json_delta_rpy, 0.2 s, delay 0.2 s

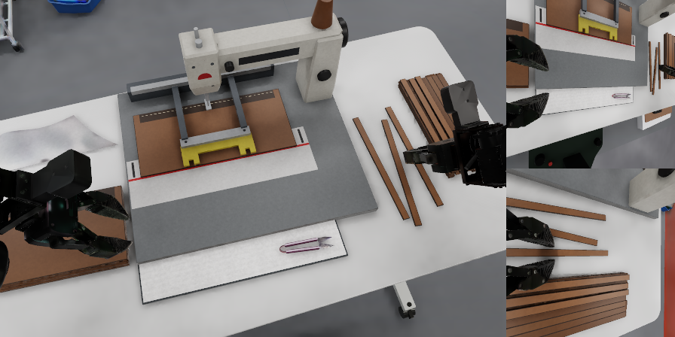R 531 -345 13, 53 3 -85, 5 -100 0, 23. L 443 259 137, 0 -54 -84, -100 -1 0, 40. Camera 148 106 834, 46 -11 -88, -23 -97 0

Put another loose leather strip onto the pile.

{"right": {"position": {"x": 0.0, "y": 0.2, "z": -0.1}, "rotation": {"roll": 0.0, "pitch": -0.1, "yaw": -0.1}, "grip": 0.09}}
